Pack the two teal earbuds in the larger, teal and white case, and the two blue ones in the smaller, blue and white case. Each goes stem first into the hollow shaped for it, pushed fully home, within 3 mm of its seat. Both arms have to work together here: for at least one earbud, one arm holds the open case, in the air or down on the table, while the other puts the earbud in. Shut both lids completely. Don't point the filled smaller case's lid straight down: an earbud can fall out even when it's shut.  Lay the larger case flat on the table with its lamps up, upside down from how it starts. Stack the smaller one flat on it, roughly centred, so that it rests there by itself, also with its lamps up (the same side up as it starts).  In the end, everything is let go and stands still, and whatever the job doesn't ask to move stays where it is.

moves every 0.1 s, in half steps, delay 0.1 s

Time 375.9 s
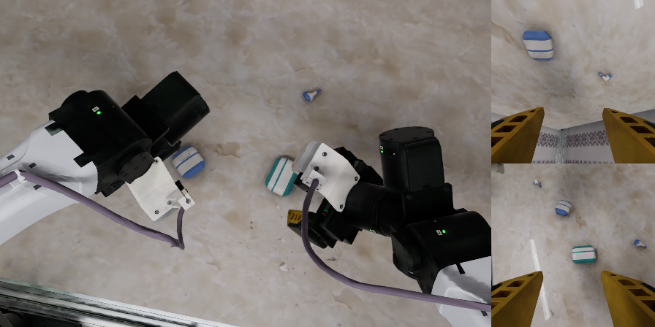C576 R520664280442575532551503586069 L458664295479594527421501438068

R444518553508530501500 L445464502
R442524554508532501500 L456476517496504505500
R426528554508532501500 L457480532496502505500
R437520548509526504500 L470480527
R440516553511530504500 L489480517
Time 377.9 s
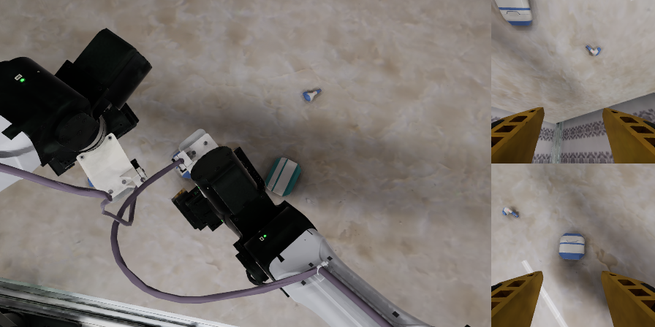C576 R484680288458578547576501565069 L446657301477594526421498439068

R477484536514508508500
R477484536514508508500
R477484536514508508500
R478484534514506508500
R480484529512506507500
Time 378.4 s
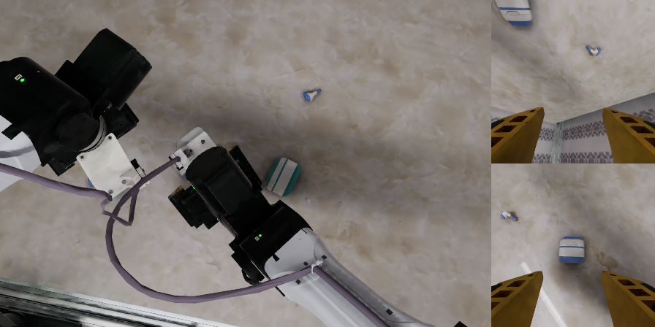C576 R484680290459577549577501563069 L446657301477594526421498439068

R485484520509504506500
R490488513505502504500
R495496507
hold
R503504499
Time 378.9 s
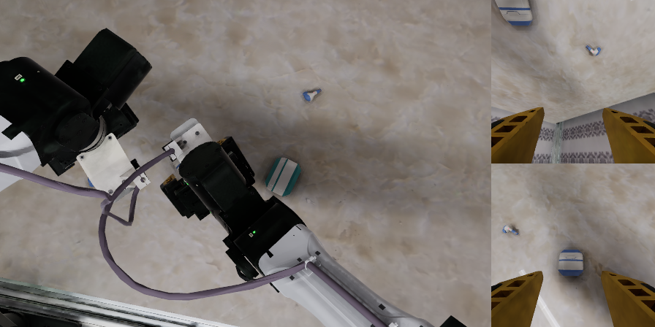C576 R481678293458573554579500562069 L446657301477594526421498439068

R503504497
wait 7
R495520502501500498500
R489534506503502499500
R488536508
R487534510
R487524512
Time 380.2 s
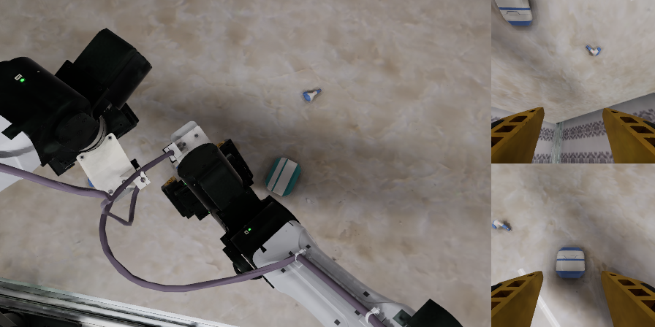C576 R481683293459574553579500561069 L446657301477594526421498439068

R487520512505502504500
R487518510
R487514510
R489512511
R489514511
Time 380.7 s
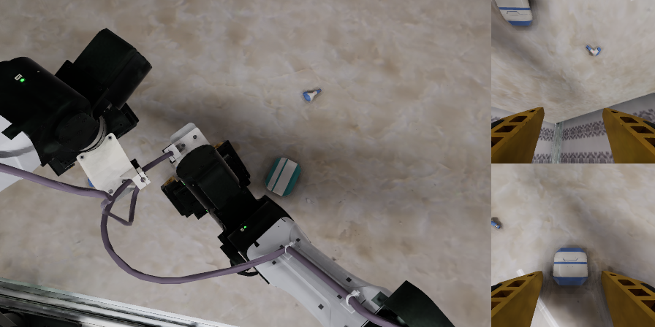C576 R480688294459574553579500561069 L446657301477594526421498439068

R489512511
R489512511
R489504511
R490498509
R491496507
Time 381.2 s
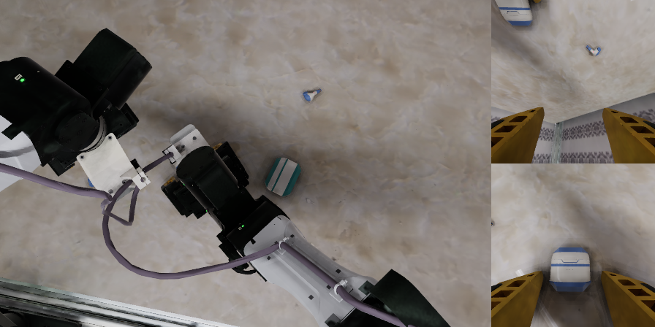C576 R479691295459574553579500561069 L446657301477594526421498439068

R493496508
R493496508
R493496508
R493496506
R494496504
